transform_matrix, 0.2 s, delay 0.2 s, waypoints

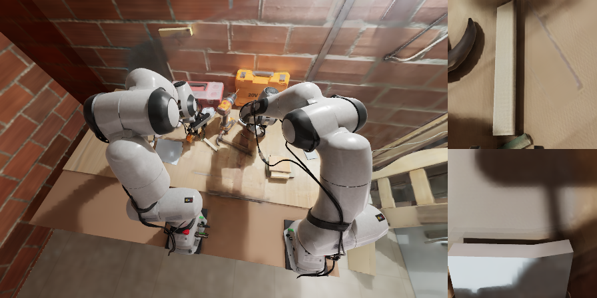R 628 4 17, 16 22 -96, -82 57 -1, 68. L 492 309 67, -11 -14 -98, -79 61 0, 41. Camera -99 20 929, 49 13 -86, 14 -99 -7
right matrix: -0.545 -0.823 0.160 0.628 -0.792 0.568 0.223 0.004 -0.275 -0.005 -0.962 0.017; gripper: 0.068
left matrix: -0.602 -0.792 -0.105 0.492 -0.780 0.611 -0.138 0.309 0.173 -0.001 -0.985 0.067; gripper: 0.041

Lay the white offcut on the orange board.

right matrix: -0.540 -0.829 0.145 0.622 -0.800 0.559 0.216 0.002 -0.260 0.001 -0.966 0.035; gripper: 0.027
left matrix: -0.603 -0.791 -0.107 0.493 -0.778 0.612 -0.141 0.309 0.177 -0.002 -0.984 0.067; gripper: 0.040
